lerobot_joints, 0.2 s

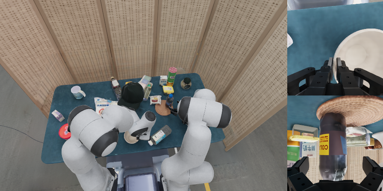R joints -4 21 -16 -144 118 114 -27, 533 -273 104, 75 57 -34, -60 80 0, 85. L joints -53 7 9 -153 15 150 77, 284 -3 59, 0 21 -98, 0 98 21, 5. Camera -159 -26 1237, 57 0 -82, 1 -100 1
{"right_j1.pos": -3.7, "right_j2.pos": 21.0, "right_j3.pos": -16.0, "right_j4.pos": -143.7, "right_j5.pos": 118.2, "right_j6.pos": 113.5, "right_j7.pos": -27.3, "right_grip.pos": 99, "left_j1.pos": -52.6, "left_j2.pos": 6.8, "left_j3.pos": 8.5, "left_j4.pos": -152.7, "left_j5.pos": 15.1, "left_j6.pos": 150.3, "left_j7.pos": 76.8, "left_grip.pos": 6}

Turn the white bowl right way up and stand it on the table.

{"right_j1.pos": -3.3, "right_j2.pos": 22.2, "right_j3.pos": -15.5, "right_j4.pos": -142.4, "right_j5.pos": 119.1, "right_j6.pos": 113.7, "right_j7.pos": -27.0, "right_grip.pos": 100, "left_j1.pos": -52.7, "left_j2.pos": 6.7, "left_j3.pos": 8.5, "left_j4.pos": -152.6, "left_j5.pos": 15.2, "left_j6.pos": 149.7, "left_j7.pos": 76.6, "left_grip.pos": 35}
